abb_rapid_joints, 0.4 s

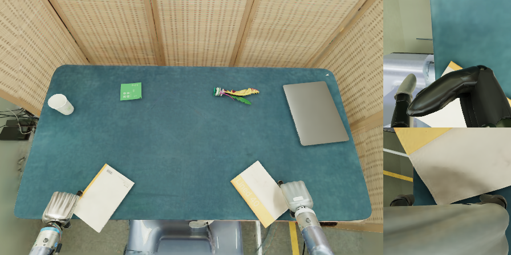R joints 25 -72 -5 -107 -42 66 -58, 261 -381 22, -20 -4 -98, 96 17 -21, 99, tips -15 69 134, -26 160 142, -33 74 91, -46 79 77, -59 77 63. L joints -8 -75 9 -100 68 72 49, 200 424 26, -20 1 -98, 98 1 -20, 96, tips 8 79 128, 13 165 132, 34 86 85, 42 90 61, 55 91 48. Camera 222 -6 854, 36 0 -93, 3 -100 1
T_ROB_R: MoveAbsJ [24.8,-71.5,-5.1,-107.5,-42.0,65.7,-58.0], vmax, fine, tool0;
T_ROB_R: g_MoveTo 99.0;
T_ROB_R: Set_thumb [-15.0,68.7,134.4];
T_ROB_R: Set_index [-25.8,159.7,141.7];
T_ROB_R: Set_middle [-33.2,73.6,90.9];
T_ROB_R: Set_ring [-46.0,78.6,77.1];
T_ROB_R: Set_little [-58.6,77.4,63.0];
T_ROB_L: MoveAbsJ [-7.9,-75.2,8.5,-100.2,68.1,71.6,49.1], vmax, fine, tool0;
T_ROB_L: g_MoveTo 96.0;
T_ROB_L: Set_thumb [8.4,78.8,128.0];
T_ROB_L: Set_index [13.3,165.5,131.5];
T_ROB_L: Set_middle [33.6,86.0,85.2];
T_ROB_L: Set_ring [41.6,90.4,61.5];
T_ROB_L: Set_little [54.5,90.9,47.5];

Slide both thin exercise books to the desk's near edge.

T_ROB_R: MoveAbsJ [17.3,-77.7,-9.7,-115.3,-48.5,78.5,-66.0], vmax, fine, tool0;
T_ROB_L: MoveAbsJ [0.4,-81.7,13.0,-106.3,73.2,80.4,61.0], vmax, fine, tool0;
